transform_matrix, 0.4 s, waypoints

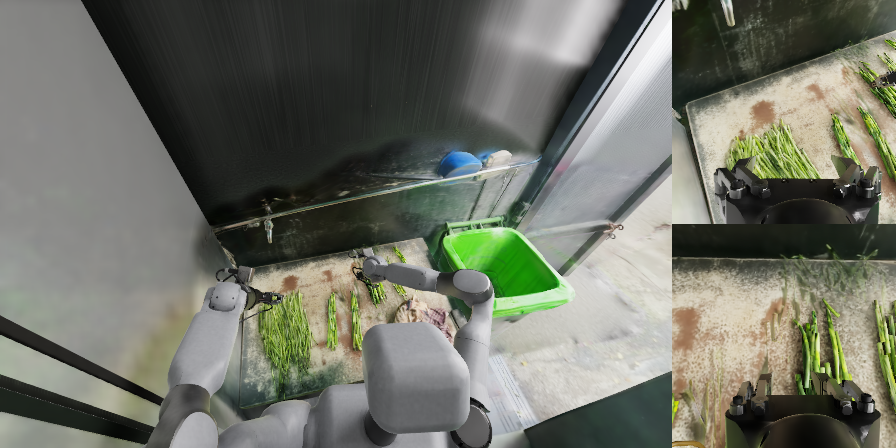R 633 -48 58, 42 7 -91, 19 -98 0, 45. L 409 320 332, 51 -17 -84, -27 -96 3, 88. Camera -84 74 1210, 69 0 -73, -4 -100 -4
right matrix: 0.889 0.185 0.418 0.633 0.169 -0.983 0.075 -0.048 0.425 0.004 -0.905 0.058; gripper: 0.045
left matrix: 0.815 -0.267 0.514 0.409 -0.210 -0.963 -0.168 0.320 0.539 0.029 -0.842 0.332; gripper: 0.088

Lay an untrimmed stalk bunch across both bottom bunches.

right matrix: 0.890 0.186 0.416 0.656 0.169 -0.983 0.076 -0.072 0.423 0.003 -0.906 0.051; gripper: 0.042
